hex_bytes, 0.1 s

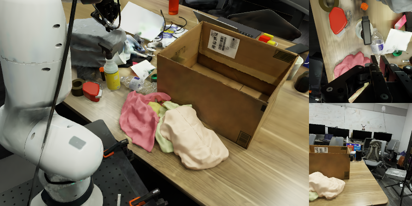R -188 510 937, 4 100 1, 69 -3 72, 12. Camera 845, 0 71 70, 100 0 0

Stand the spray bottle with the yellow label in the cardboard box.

82B7F88498128057D263E
